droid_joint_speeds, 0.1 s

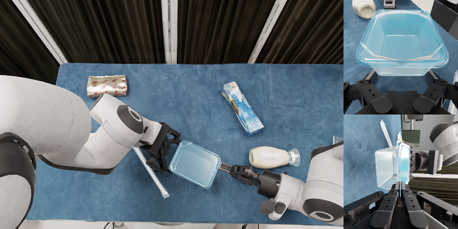R joints -28 28 -5 -155 82 96 42, 331 -189 81, 41 90 -14, 7 13 99, 2. L joints 1 30 -22 -134 -60 136 105, 372 -44 32, -33 -67 -66, -90 43 1, 82. Camera 181 -35 855, 39 1 -92, -1 -100 -2

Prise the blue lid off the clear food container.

[0.03, 0.06, 0.00, 0.02, 0.04, 0.07, -0.07, 1.00, 0.01, 0.05, -0.01, 0.01, -0.01, 0.03, 0.03, 0.15]
